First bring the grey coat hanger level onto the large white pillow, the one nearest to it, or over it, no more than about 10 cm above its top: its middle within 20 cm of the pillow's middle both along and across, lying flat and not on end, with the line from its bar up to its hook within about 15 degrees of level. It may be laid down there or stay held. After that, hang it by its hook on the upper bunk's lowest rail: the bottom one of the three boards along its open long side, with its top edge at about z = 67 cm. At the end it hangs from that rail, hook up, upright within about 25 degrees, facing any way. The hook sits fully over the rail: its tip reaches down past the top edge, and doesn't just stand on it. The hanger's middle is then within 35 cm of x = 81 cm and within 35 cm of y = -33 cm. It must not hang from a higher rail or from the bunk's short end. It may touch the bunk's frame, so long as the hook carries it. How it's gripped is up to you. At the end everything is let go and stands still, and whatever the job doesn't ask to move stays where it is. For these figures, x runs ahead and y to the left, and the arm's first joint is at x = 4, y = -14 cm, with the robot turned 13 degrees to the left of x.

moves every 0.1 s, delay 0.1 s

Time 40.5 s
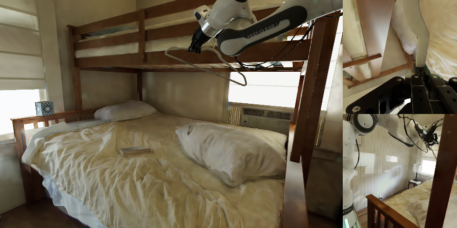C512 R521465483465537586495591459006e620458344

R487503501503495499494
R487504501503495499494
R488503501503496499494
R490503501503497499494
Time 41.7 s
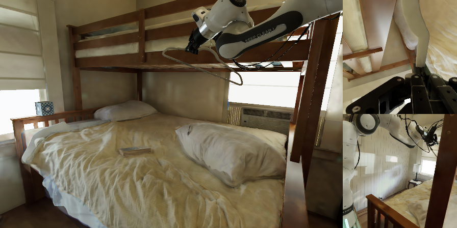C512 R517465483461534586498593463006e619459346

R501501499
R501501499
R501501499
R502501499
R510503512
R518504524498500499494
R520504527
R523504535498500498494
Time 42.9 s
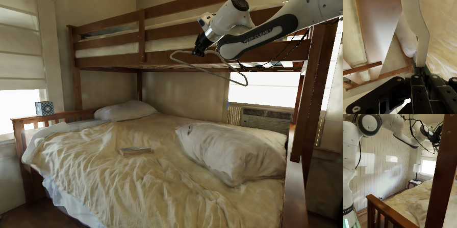C512 R528468495465537586498592460006e620461351

R507505521500497499494
R504507516
R501510510
R499512506
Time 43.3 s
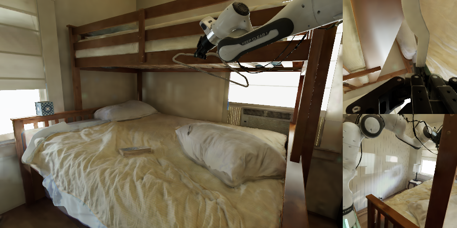C512 R530470501464537586499592460006e620463355

R499514505502499499494
R501516504503500497494
R504519509504505494494
R505520514504509491494
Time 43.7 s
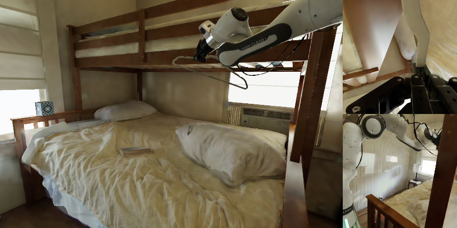C512 R530474502465537586501592461006e619464357

R506520518504513490494
R506518522505516489494
R508514525506517489494
R509512527507518489494
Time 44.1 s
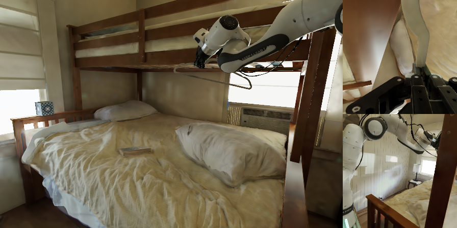C512 R533482506482535592508593465006e615466358

R510510529507518490494
R510508529508518490494
R510507528508517491494
R508506526507515492494
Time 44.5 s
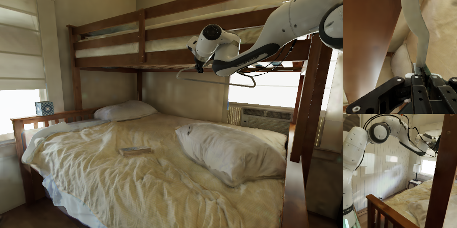C512 R536485512500531595512594469006e610470361

R506504522506513493494
R504502516504509495494
R503501514504507496494
R504501513504507496494
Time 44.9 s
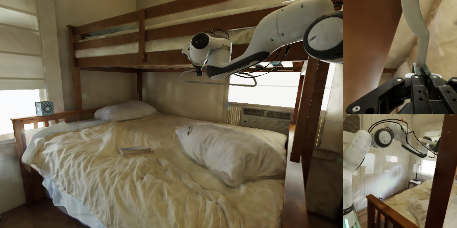C512 R538487517513526596515595473006e604475365

R505502512504507496494
R504503512504508495494
R504503512503508495494
R503503510503507496494
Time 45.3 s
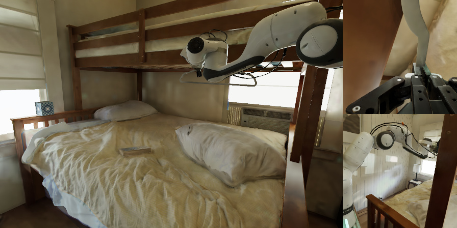C512 R540488520520522596517595475006e601479367

R501502508502505497494
R500501505501503498494
R500501503501502498494
R501500502
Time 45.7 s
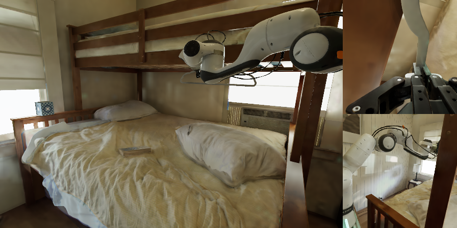C512 R540488522523520595517595476006e600482369

R502500502
hold
hold
hold
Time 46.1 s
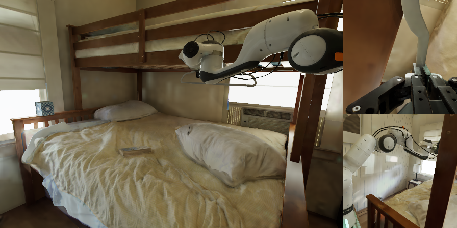C512 R540488522524519595518596476006e599482369

hold
hold
hold
R500501499499500499534
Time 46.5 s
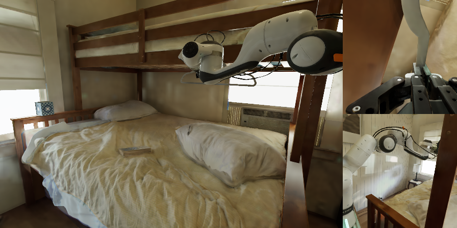C512 R540488523525519595518596477006e599483369

R500501499499500500534
R500501499499500500532
R500501499499500500522
R497500488499500501518
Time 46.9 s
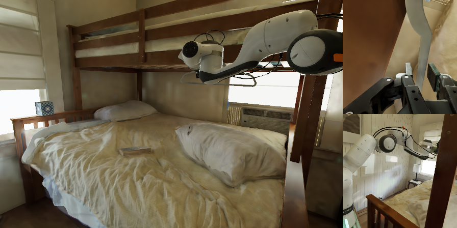C512 R540488522525518595519595477032e598483369

R494498477499500501509
R496494454499500501516
R501491434499500501510
R512489416500500501519
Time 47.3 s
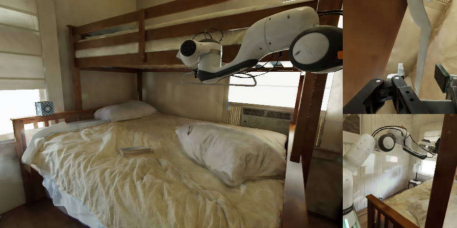C512 R537487517525519595520595476051e599480366

R522489405500500502511
R530492399499500502520
R533496395499500502511
R532499402499499501517
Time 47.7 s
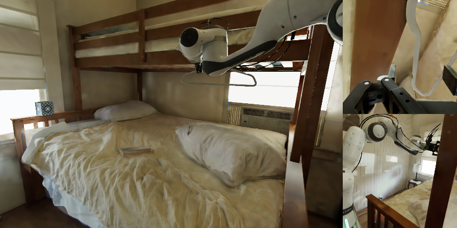C512 R538480495526518595519595476072e606466350

R529501409499498501508
R524504427500498501510
R521505443
R516506463
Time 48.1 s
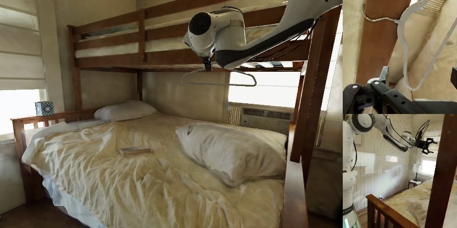C512 R544478471526520594519595475088e618456335

R511507477
R507506486
R504506489
R502504491
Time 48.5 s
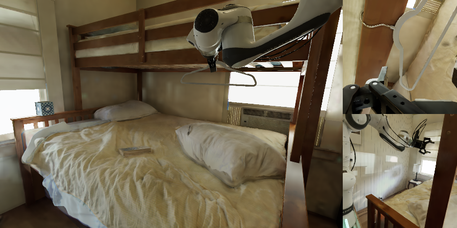C512 R546478468526520594519595474088e622454331

R502503491
R502502492
R502501494
R502500497
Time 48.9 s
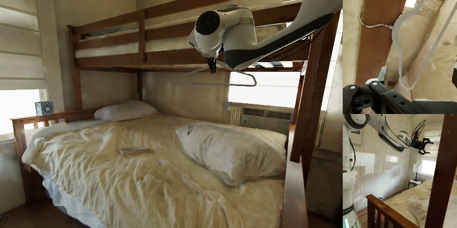C512 R546479465525519595519595476088e623454330

hold
hold
hold
R499500502
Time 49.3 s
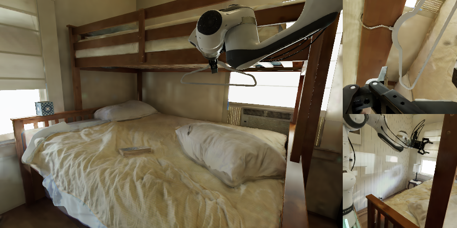C512 R547479465525519595518595476088e624454329

R499500502
R499500502
R499500502
R499500502
R498500502
R498500502
R498500501
R498500501
R498500502
R499500502
R499500502
R499500501
R498500501
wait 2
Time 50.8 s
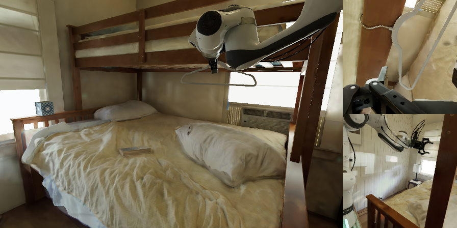C512 R547479465525519595518595476088e624454330

hold
hold
hold
hold
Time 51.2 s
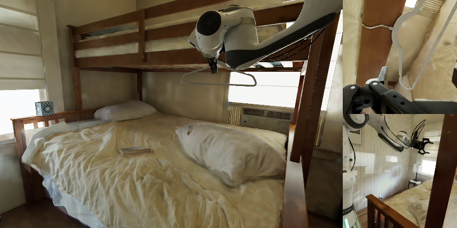C512 R547479465525519595518595476088e624454330

done
